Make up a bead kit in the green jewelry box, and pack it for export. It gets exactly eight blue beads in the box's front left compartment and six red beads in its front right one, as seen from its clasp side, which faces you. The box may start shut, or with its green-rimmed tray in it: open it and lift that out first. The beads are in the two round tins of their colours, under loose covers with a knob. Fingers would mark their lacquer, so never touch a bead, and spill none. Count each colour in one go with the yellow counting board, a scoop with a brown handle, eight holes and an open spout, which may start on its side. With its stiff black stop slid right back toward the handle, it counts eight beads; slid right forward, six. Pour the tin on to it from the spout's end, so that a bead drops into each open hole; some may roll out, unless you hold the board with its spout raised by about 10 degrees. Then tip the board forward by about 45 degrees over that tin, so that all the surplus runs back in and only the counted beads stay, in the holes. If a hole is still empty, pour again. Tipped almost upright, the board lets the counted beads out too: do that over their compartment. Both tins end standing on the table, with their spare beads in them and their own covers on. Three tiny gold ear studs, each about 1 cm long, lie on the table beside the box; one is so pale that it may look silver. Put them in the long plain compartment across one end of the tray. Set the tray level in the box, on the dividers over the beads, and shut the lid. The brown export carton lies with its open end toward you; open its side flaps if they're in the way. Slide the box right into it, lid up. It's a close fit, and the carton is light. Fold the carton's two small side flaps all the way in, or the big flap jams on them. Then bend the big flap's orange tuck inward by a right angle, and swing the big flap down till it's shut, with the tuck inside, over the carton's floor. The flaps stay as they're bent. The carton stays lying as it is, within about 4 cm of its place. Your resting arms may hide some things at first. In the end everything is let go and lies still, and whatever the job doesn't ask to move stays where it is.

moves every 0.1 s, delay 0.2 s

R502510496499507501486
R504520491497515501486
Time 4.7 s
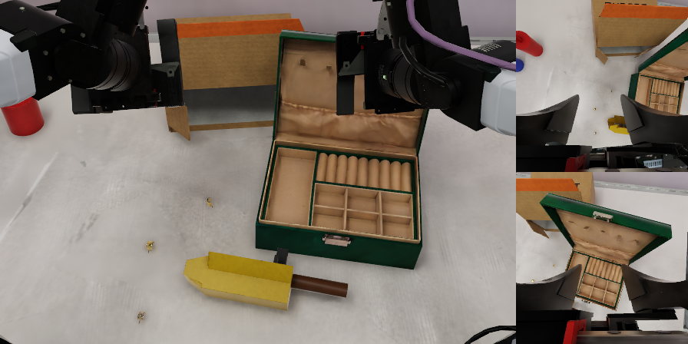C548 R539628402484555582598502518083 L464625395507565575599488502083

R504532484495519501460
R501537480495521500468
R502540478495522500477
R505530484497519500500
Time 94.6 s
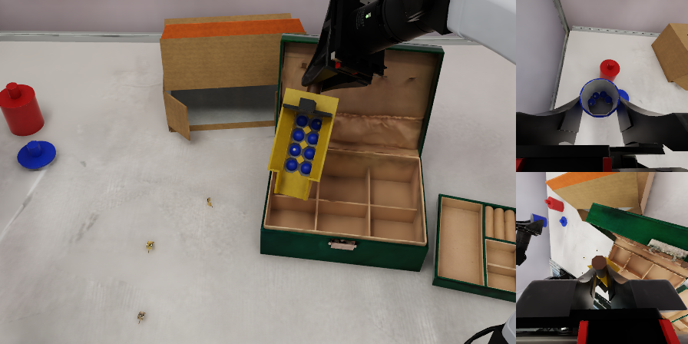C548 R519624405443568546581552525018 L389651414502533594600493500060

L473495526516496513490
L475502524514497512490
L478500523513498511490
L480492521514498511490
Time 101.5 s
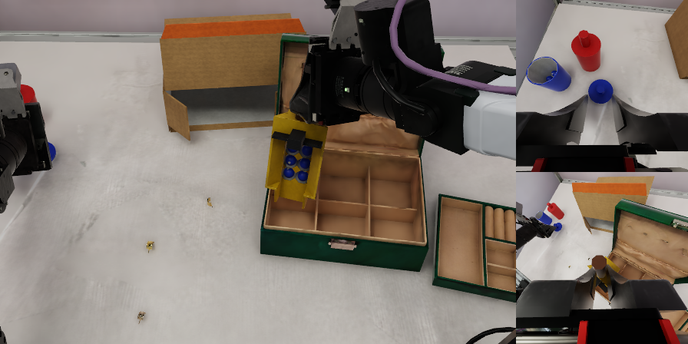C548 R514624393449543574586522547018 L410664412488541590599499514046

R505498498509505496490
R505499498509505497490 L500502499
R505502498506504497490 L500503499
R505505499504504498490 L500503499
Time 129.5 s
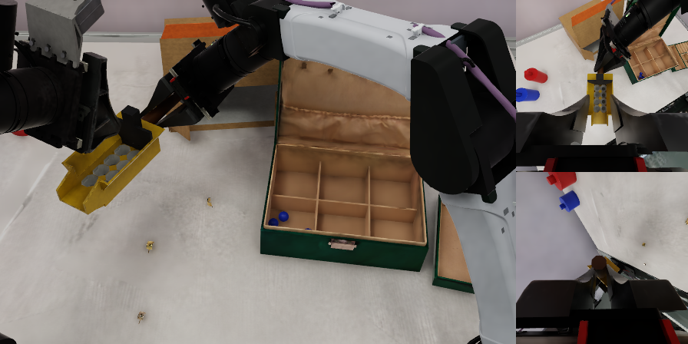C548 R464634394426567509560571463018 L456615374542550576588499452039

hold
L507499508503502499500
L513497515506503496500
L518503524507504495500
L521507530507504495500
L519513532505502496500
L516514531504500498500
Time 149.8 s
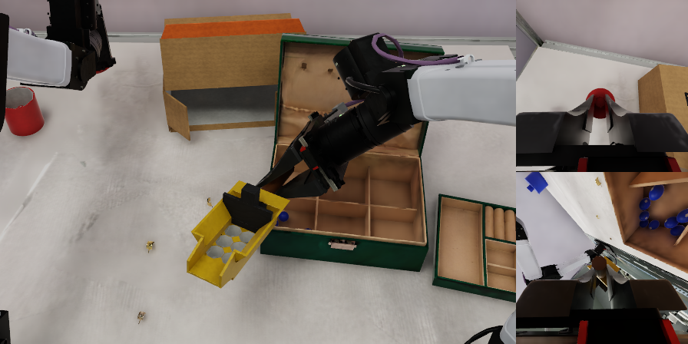C548 R503644372422562495557568453018 L429654459481537591598497521019

L501522499
L501519498
L501517497
L501518497
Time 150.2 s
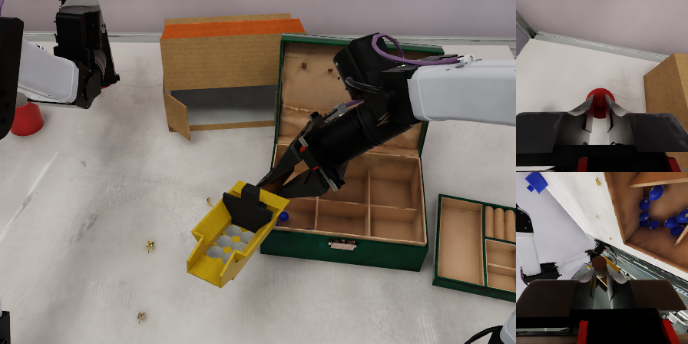C548 R503644372422562495557568453018 L429661459481537591598497521019

L501517497
L501517497499501501490
L500517496
L500517495
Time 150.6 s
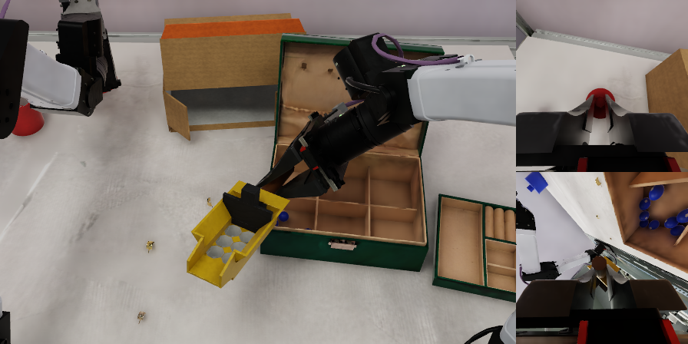C548 R503644372422562495557568453018 L429664460481536591598497521019

L500516495498501501490
L500515493497501501490
L500515492495501501490
L500513492496501501490
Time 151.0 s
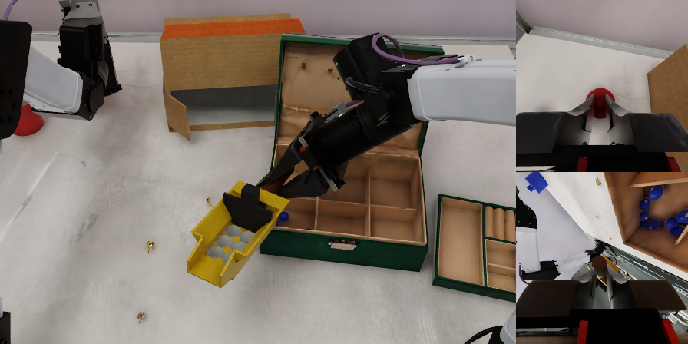C548 R503644372422562495557568453018 L429666460481537591598497521019

L500513493496501501490
L501513493496501501490
L501513493496501501490
L500513493496501501490
L500513493496501501490
L500511494496501501521
L500507497498501501521
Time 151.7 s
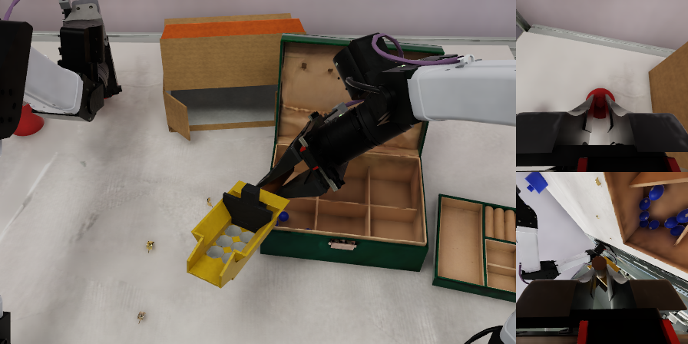C548 R503644372422562495557568453018 L429667459481538591598498521019

L500503499499501501519
L500502499
hold
hold
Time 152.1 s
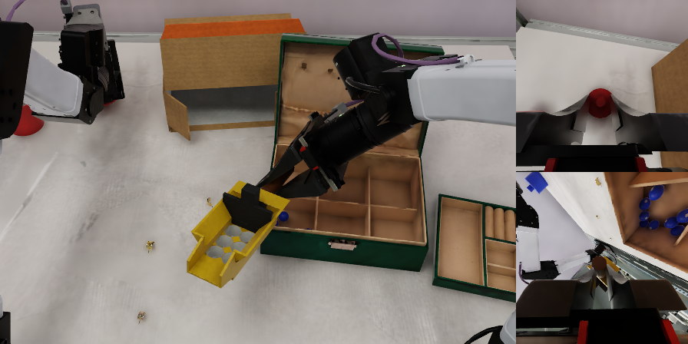C548 R503644372422562495557568453018 L429669458482540590598499521039

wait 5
L500499498498500500500
L499497496496500500500
L499490496496499500500
L498480497497499500500
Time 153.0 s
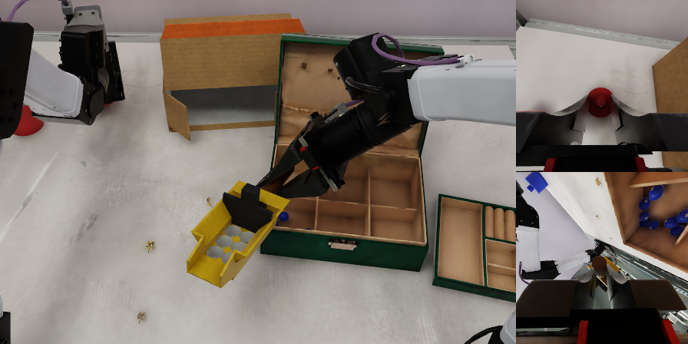C548 R503644372422562495557568453018 L429670457482541589598500520039

L496474494498496500500
L493468493499493500500
L489453487507488500511
L485438483515484500511
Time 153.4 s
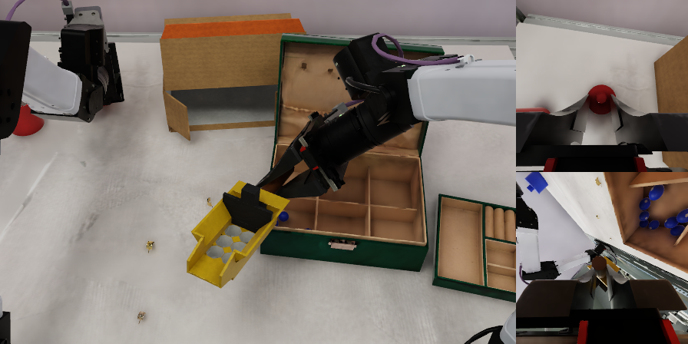C548 R503644372422562495557568453018 L428670455481545587598501521039

L482435473519480500517
L482437469521479500510
L482444471520479500507
L478453468520476500514
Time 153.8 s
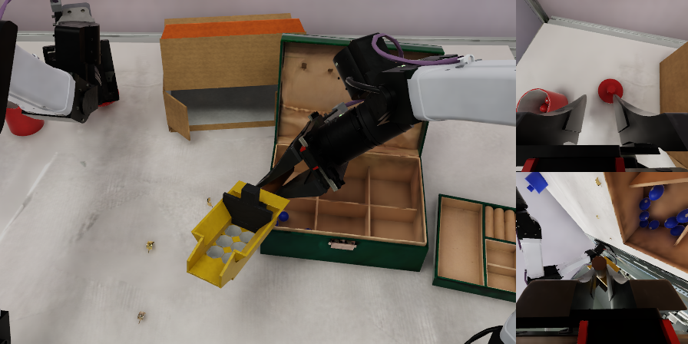C548 R503644372422562495557568453018 L425663448471541586595504531055

L475458466522474500513
L479464475519478499510
L479473478518478500507
L478479480518477500507
